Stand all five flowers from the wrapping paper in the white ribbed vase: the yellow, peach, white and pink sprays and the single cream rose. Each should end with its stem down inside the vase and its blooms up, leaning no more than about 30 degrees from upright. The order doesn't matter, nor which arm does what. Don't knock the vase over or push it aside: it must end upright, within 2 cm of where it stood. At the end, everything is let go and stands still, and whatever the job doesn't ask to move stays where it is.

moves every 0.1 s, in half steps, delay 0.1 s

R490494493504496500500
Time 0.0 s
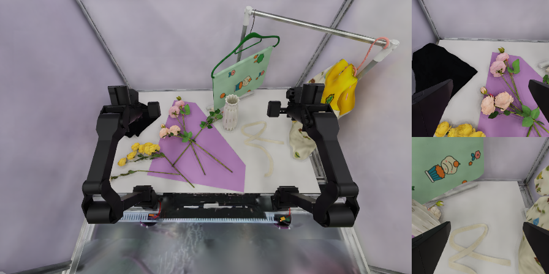C560 R580640366501561579600500498086 L427640367498562578600499503087

R463476477513488500500
R431454455525476502500
R410436429535466504500
R404432408540460506500
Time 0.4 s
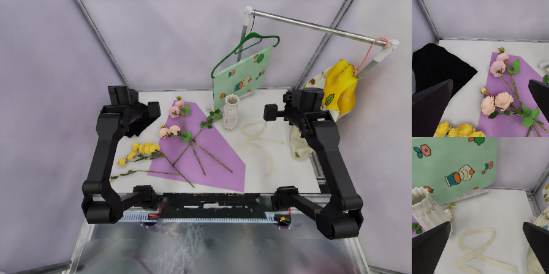C560 R570634360491551585600501510086 L427640367498562578600499503087

R408434393542456509500
R424440390541458512500
R443452396537462514500
R463466416530470513500
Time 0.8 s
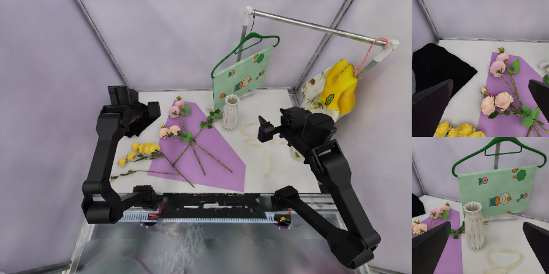C560 R553621339462524589592501539086 L427640367498562578600499503087

R482480447517482508500
R494492478506492504500
R500498496
hold
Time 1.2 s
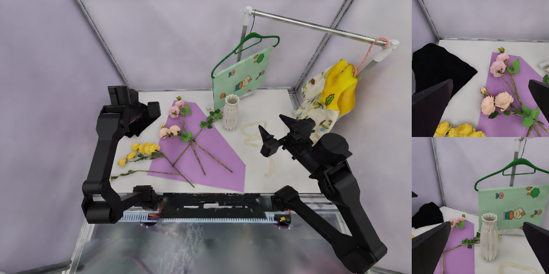C560 R550616330452511587587501549086 L427640367498562578600499503087

hold
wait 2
L506504495496502500500
L522516481487508501500
L542528463476514500500
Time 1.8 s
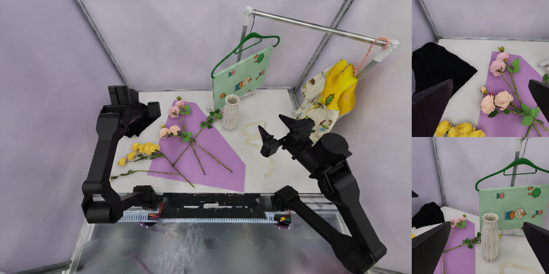C560 R550617330451511587587501549086 L428641366499564577600500502087

L557538443466522503500
L562540425460526503500
L558538411457526507500
L549532407458526509500
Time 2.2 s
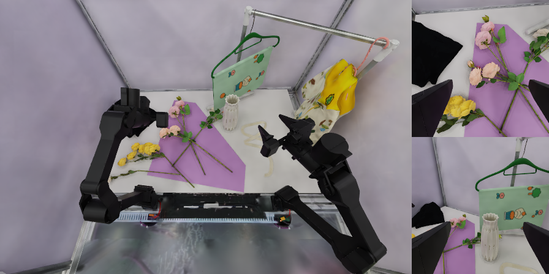C560 R550617330451511587587501549086 L439648353508580559599500487087

L538524412462524509500
L524514429470518507500
L514508454482512504500
L505502482493506503500
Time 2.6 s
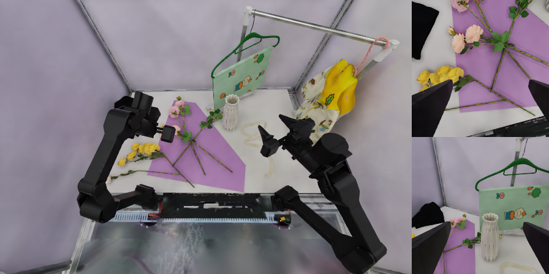C560 R550617330451511587587501549086 L446651337510592537596501473087

hold
hold
hold
hold
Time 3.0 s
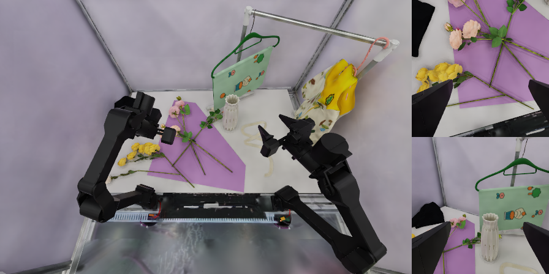C560 R550617330451511587587501549086 L446651336510593535596501471087

hold
L495504503499494498500
L479520507494480496500
L459540512489462494500
L441560514483444492500
L422576512480430490500
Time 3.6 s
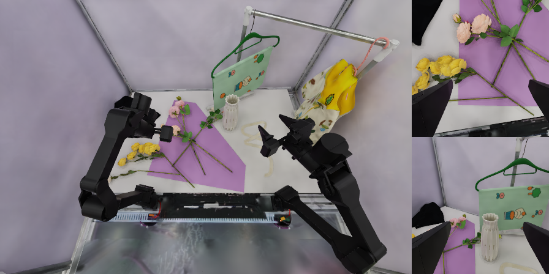C560 R550617330451511587587501549086 L440657338506595532599498489087

L409586503479418488500
L402596488475408485500
L401598473475404485500
L405598456477404484500
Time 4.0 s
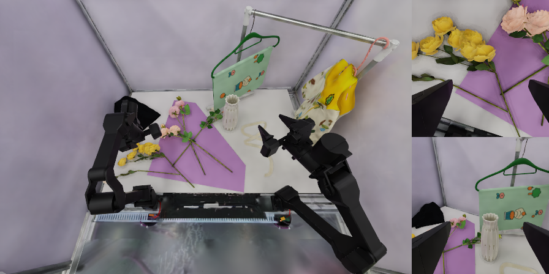C560 R550617330451511587587501549086 L422674337499598518588493547087

L415594445478404486500
L431586437480410485500
L448576436483420486500
L462562443486434489500
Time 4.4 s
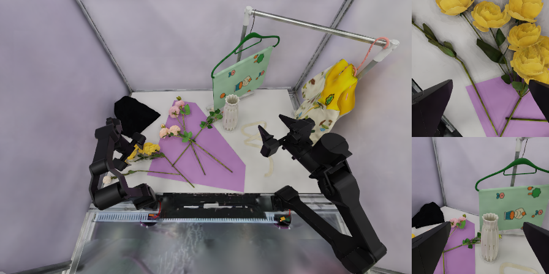C560 R550617330451511587587501549086 L407692327502600502541497591087

L477544455490450492500
L489526472493470494500
L497510488497488497500
hold
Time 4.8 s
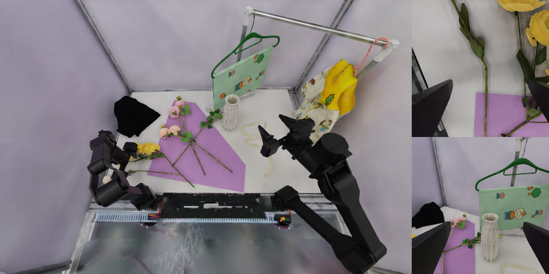C560 R550617330451511587587501549086 L402699319507600497511502599087

hold
hold
hold
L504504498500500500460
L504506498500500500460
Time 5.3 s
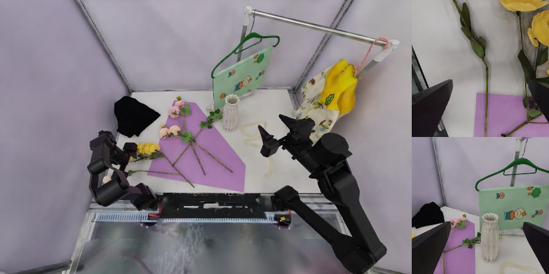C560 R550617330451511587587501549086 L402700319507600497511503599079

L505508497500500500460
L505508497500500500467
L505508497500500500489
L505508497500500500495
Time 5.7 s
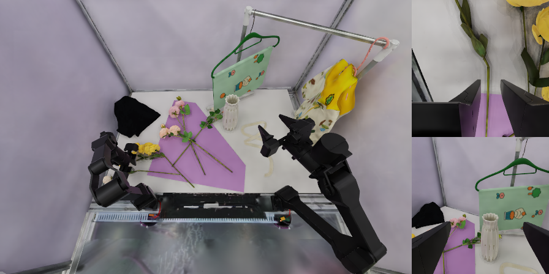C560 R550617330451511587587501549086 L403701319507600496511503599017

L504508498
L505508497
L505508497
L505508497
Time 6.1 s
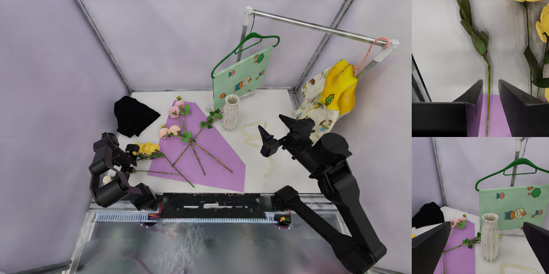C560 R550617330451511587587501549086 L404703318507600496511503599017

L504508498
L504506498
L502506499
L502508499
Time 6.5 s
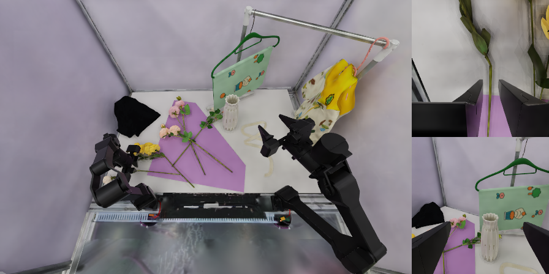C560 R550617330451511587587501549086 L405704318507600496511503599017

L503508501
L502510499
L500510500
L500510500
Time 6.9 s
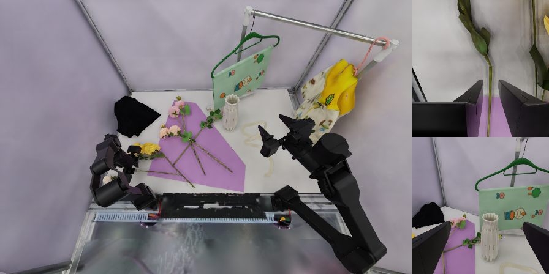C560 R550617330451511587587501549086 L405706318507600497511503599017

L502510499
L503510501
L501510502
L500508500
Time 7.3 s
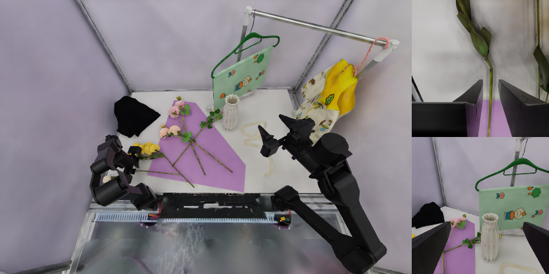C560 R550617330451511587587501549086 L405707318507600497511503599017

L502508499
L502510499
L502510499
L500506500
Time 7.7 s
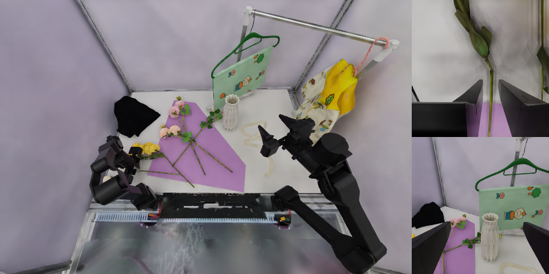C560 R550617330451511587587501549086 L405709318507600497511503599017

L500506500
L500508500
L500508500
L500508500
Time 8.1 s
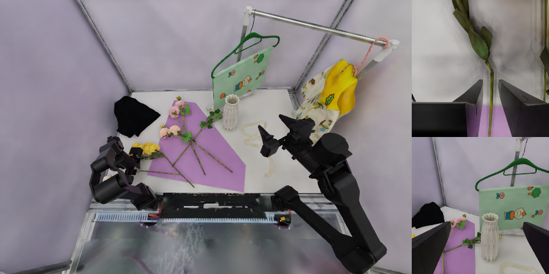C560 R550617330451511587587501549086 L405711318507600497511503599017

L502508499
L502508499
L500508500
L500508500
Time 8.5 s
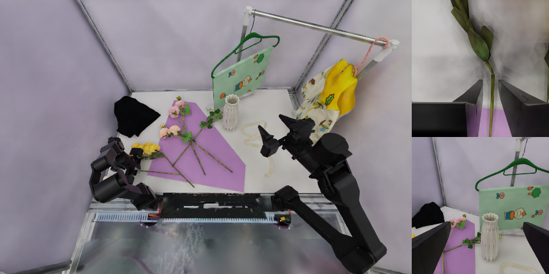C560 R550617330451511587587501549086 L405712318507600497511503599017

L500506500
L500508500
L500510500
L500508500
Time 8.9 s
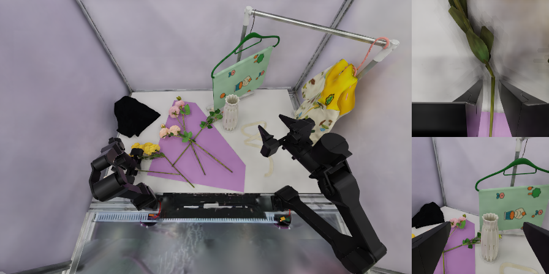C560 R550617330451511587587501549086 L405713318507600497511502599017

L500500500
L500500500
L500500500
L502498499
